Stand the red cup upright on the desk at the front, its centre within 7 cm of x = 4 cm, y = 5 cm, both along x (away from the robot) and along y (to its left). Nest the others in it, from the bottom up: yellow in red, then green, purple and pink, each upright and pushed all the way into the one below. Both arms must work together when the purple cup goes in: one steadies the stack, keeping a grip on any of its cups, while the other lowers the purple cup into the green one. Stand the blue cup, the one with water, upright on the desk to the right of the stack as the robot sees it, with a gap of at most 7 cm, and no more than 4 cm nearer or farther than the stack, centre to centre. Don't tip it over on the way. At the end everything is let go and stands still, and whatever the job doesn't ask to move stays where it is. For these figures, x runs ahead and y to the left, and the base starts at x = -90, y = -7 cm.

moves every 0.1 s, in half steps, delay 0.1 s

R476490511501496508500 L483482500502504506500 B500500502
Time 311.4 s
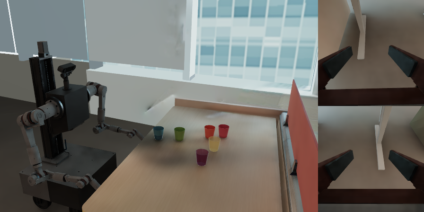C519 R444805600569567473465499406079e305765648 L500817798570567477466502406079e364767853 E500523

R451484523504490516500 L467464504506508510500
R438468528503488520500 L467442502509510512500
R427458532504486526500 L464428501509512514500
R433442532506482528500 L473424497510514515500
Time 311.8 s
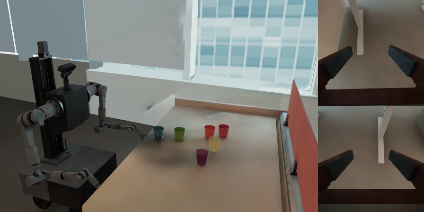C519 R433800606561576480472497404079e304764644 L493808798562575476461502408079e368766857 E500523

R442428527504482528500 L482422498511514517500
R458418518504484528500 L490420497512516519500
R472414515504484528500 L497422497514516520500
R486406509504484526500 L501412497513516518500
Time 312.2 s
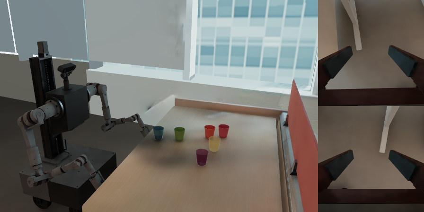C519 R421785612544589491485498401079e313759634 L487793797546586476450502413079e385762859 E500523

R494402507506484526500 L502406495512518519500
R501412504503486520500 L504404494512516519500
R504426500502488516500 L505404496512514519500e606442453
R502460499502494510500 L507416497510512515500e587446454
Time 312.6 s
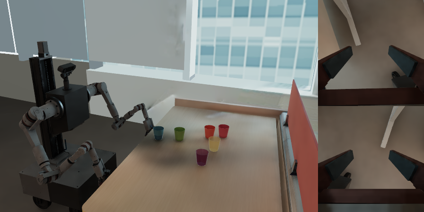C519 R419765615529596499497499400079e332749626 L486774796528594480440501420079e409753853 E500523

R504488499 L506432498507510512500
R498504501 L504462500504506505500
R497504499 L507488502
R497504499 L501502504
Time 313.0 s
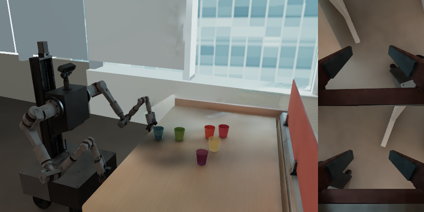C519 R420762614527596499498500400079e337745624 L487762795520596482435499424079e421745847 E500523

L500502504
L500502504
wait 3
R500486500e498488501 L500486500e502486499
R500472500e498474501 L500472500e502472499
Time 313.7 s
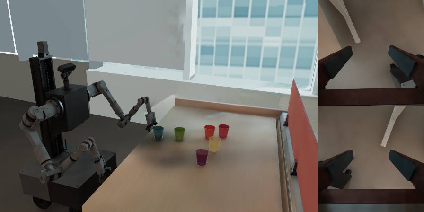C519 R419762614526597500499500400079e337744624 L487762795519597483435500424079e421744847 E500523

R502466499e493464503 L503466501e496462500
R500464500e493460503 L500464500e496458500
R500464500e496464501 L500464500e498460501
R498464501e498466501 L500464500e500462500
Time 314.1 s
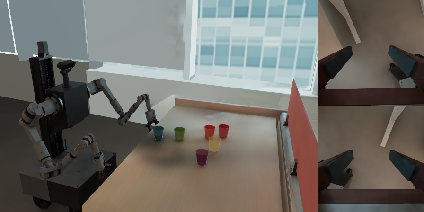C519 R419755614526597500499500400079e337738623 L487756795520596483434500424079e421738847 E500523

R500464500e498466501 L500464500e502464499
R502466499e493462505 L502464499e496460500
R500464500e493460505 L498464501e496458500
R500464500e496464501 L498464501e497462499
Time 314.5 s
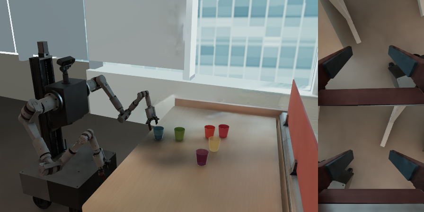C519 R419748614526597499499500400079e337731623 L487749795520597483435500424079e421731847 E500523

R500464500e498464501 L500464500e501462497
R501464497e493462505 L502466499e496460500
R500462500e495460504 L500464500e496458500
R501464502e496462501 L500462500e499460498
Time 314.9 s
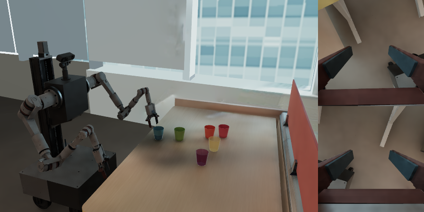C519 R419741614526597499499500400079e337724623 L487742795520596483434500424079e421724847 E500523

R500464500e498464501 L500464500e500462500
R500464500e498466501 L500464500e500464500
R502466499e493462503 L500466500e496460500
R500462500e493460503 L500464500e496458500
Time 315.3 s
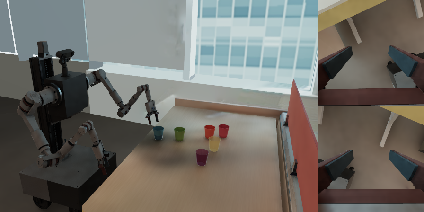C519 R419735614526597499499500400079e338718623 L487735795520597483435500424079e422718847 E500523

R498462501e496464501 L500464500e499460498
R500464500e498466501 L500464500e502462499
R500466500e498466501 L500464500e500464500
R500464500e498466501 L500464500e502464499
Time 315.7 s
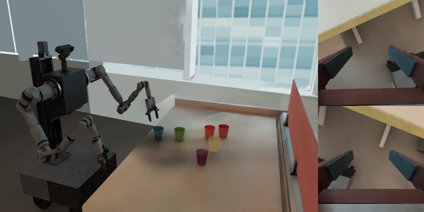C519 R419727614526597500499500400079e337710623 L487728795520597483434500424079e421710847 E500523

R502464499e493462505 L502466499e496460500
R500464500e493460505 L498464501e496458500
R498464501e494464502 L498464501e497460499
R500464500e496464501 L500464500e502462499
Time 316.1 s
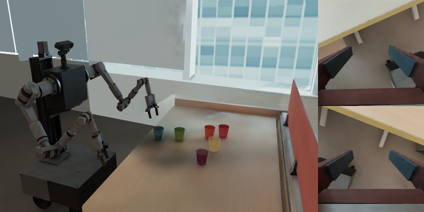C519 R419720614526597499499500400079e337703623 L487721795520597483434500424079e421703847 E500523

R500464500e498466501 L500464500e502462499
R502466499e493462503 L502464499e496460500
R500462500e495460504 L500464500e496458500
R498464501e496464501 L500464500e499460498
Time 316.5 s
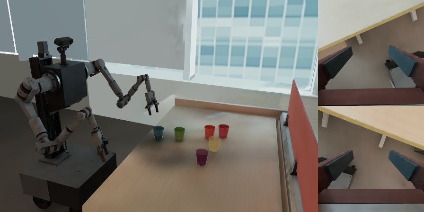C519 R419713614526597499499500400079e337696623 L487714795520596483434500424079e421696847 E500523

R500464500e498466501 L500464500e502462499
R500464500e498466501 L500464500e502462499
R500464500e498466501 L500464500e500464500
R500464500e498466501 L500464500e501464497
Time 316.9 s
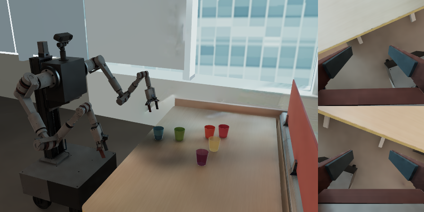C519 R419707614525597499499500400079e337689623 L487707795520597483434500424079e421689847 E500523

R502466499e493462503 L502466499e496460500
R500464500e493460503 L500464500e496458500
R500464500e496462501 L498464501e497460499
R500464500e498464501 L500464500e500462500
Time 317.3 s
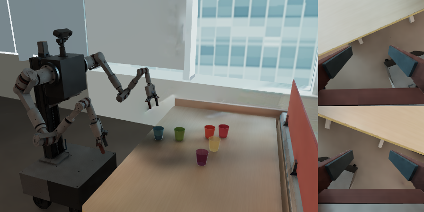C519 R419699614526597499499500400079e337682623 L487700795520597483434500424079e421682847 E500523

R500464500e498466501 L500464500e502462499
R502464499e495464504 L502466499e496460500
R500462500e495460504 L500464500e496458500
R500464500e496464501 L500462500e499460498
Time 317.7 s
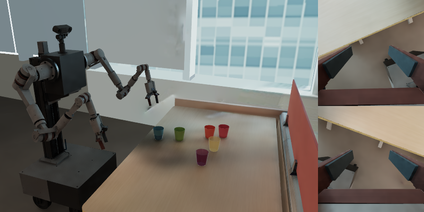C519 R419693614526597499499500400079e337676623 L487694795520596483435500424079e421676847 E500523

R500464500e498466501 L500464500e502462499
R500466500e493462505 L502466499e496460500
R498464501e493460503 L498464501e496458500
R500464500e496462501 L498464501e499460498
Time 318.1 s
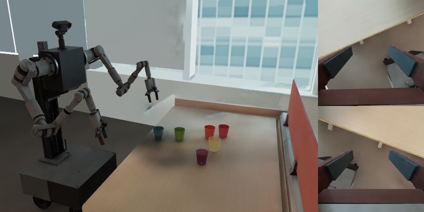C519 R419685614526597499499500400079e337668623 L487686795520596483435500424079e421668847 E500523

R500464500e498464501 L500464500e502462499
R500468500e498470501 L500468500e502468499
R500482500e498484501 L500482500e502482499
R502496499e495494504 L502494499e497490499
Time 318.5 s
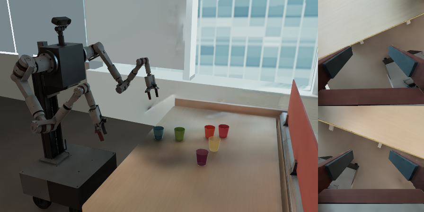C519 R419680614526597499499500400079e337663623 L487680795519597483434500424079e421662847 E500523

Re493496505 Le496494500
Re493496503 Le496494500
Re493494503 Le496494500
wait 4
E500667
E500667
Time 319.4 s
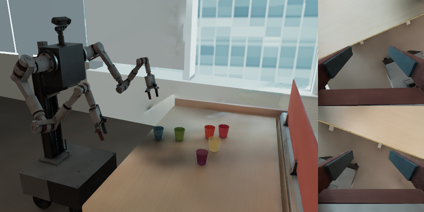C519 R419679614526597499499500400079e338662623 L487680795520597483435500424079e422662847 E500527

E500620
E500550
E500510
hold
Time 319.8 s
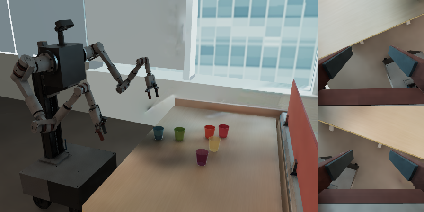C519 R419679614526597499499500400079e338662623 L487680795520597483435500424079e422662847 E500556

hold
B505500500
B510501500
B515501500
B518501500
B519502500
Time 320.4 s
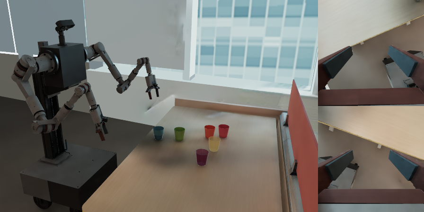C519 R421679614526597499499500400079e339662622 L489680794520597483435500424079e423662846 E500556

B519502500
B519502500
B519502500
B520502500
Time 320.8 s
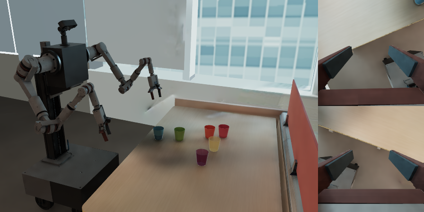C519 R426679612526597499499500400079e344662621 L493680792520597483435500424079e428662845 E500556

B520502500
B520502500
B520502500
B519502500
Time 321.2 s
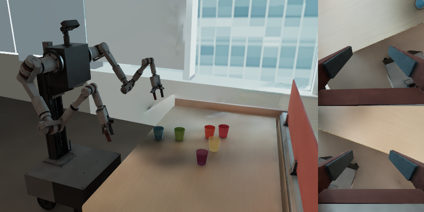C519 R431679610526597499499500400079e349662619 L498680791520597483435500424079e433662843 E500556

B519502500
B519502500
B519502500
B520502500
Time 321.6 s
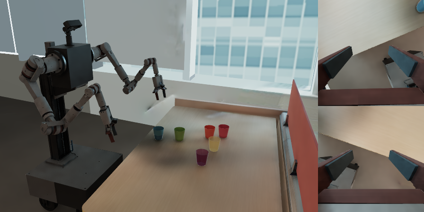C519 R435679609526597499499500400079e354662618 L503680789520597483435500424079e438662842 E500556

B520502500
B520502500
B520502500
B519502500
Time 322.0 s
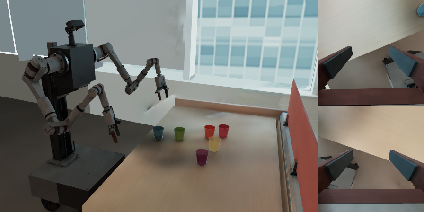C519 R440679607526597499499500400079e359662616 L508680788520597483435500424079e443662840 E500556

B519502500
B519502500
B519502500
B520502500
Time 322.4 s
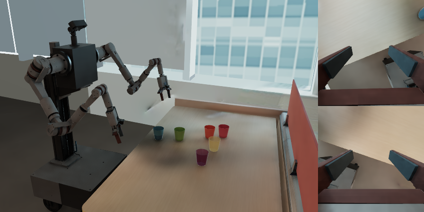C519 R445679606526597499499500400079e363662615 L512680786520597483435500424079e447662839 E500556

B520502500
B520502500
B520502500
B519502500
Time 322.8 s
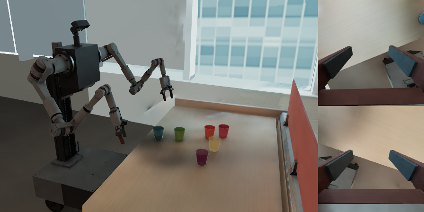C519 R449679604526597499499500400079e368662613 L517680785520597483435500424079e452662837 E500556

B519502500
B519502500
B519502500
B520502500
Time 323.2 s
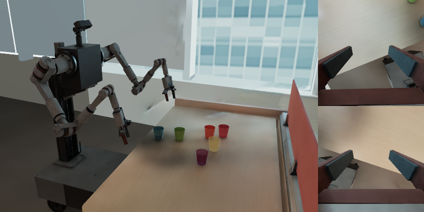C519 R455679603526597499499500400079e373662611 L522680783520597483435500424079e457662835 E500556

B520502500
B520503500
B519503500
B519502500
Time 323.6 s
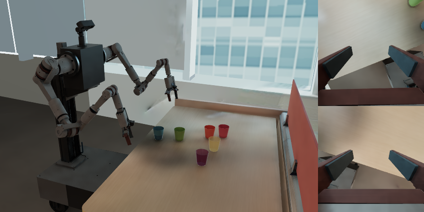C519 R460679601526597499499500400079e378662610 L527680782520597483435500424079e462662834 E500556

B519502500
B519502500
B520502500
B520502500
